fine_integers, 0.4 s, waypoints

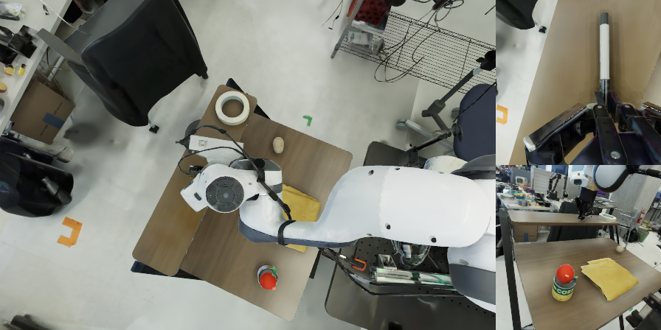R 816 57 148, 33 -22 -92, -92 -31 -26, 12. Camera 643 166 949, 9 -21 -97, -92 -38 0
81602,5653,14764,-24412,18364,-6336,1201

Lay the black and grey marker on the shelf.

82175,5559,15081,-24313,18305,-6800,0
